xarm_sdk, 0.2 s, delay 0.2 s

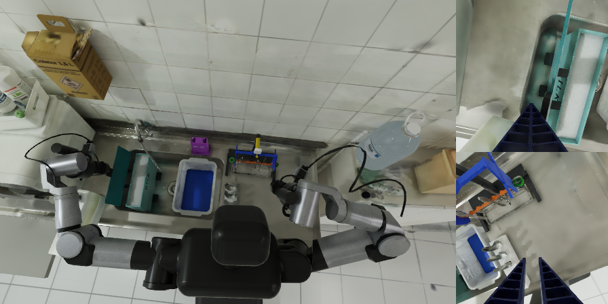R 246 -198 423, 36 1 -93, -51 -84 -20, 19. L 340 579 316, 25 3 -97, 16 -99 1, 0. Camera 53 12 1326, 37 0 -93, 2 -100 1
right.set_servo_cartesian([245.7, -198.4, 422.5, -167.7, -17.4, -35.1])
right.set_gripper_position(152)
left.set_servo_cartesian([340.2, 578.7, 315.9, 179.6, -14.6, 9.5])
left.set_gripper_position(0)

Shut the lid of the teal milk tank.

right.set_servo_cartesian([245.8, -198.3, 422.4, -167.7, -17.4, -35.1])
left.set_servo_cartesian([340.6, 557.5, 317.7, 179.4, -14.5, 9.2])
